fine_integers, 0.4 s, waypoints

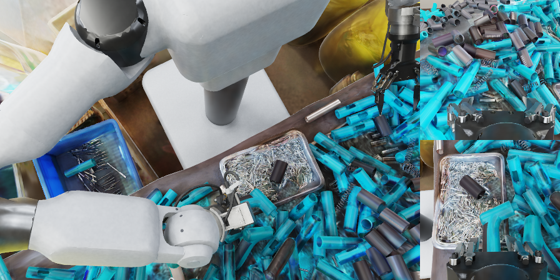R 332 -134 98, 4 40 -92, 100 -9 0, 46. L 298 315 154, 79 -25 -56, -28 -96 3, 88. Camera 274 -195 973, -15 7 -99, 45 89 0
33217,-13427,9821,-20909,-19072,-4399,4564,29829,31452,15376,26236,-3472,13760,8780

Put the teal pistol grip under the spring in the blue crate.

33477,-10994,5282,-20917,-19059,-4333,4658,29829,31452,15375,26236,-3472,13760,8780
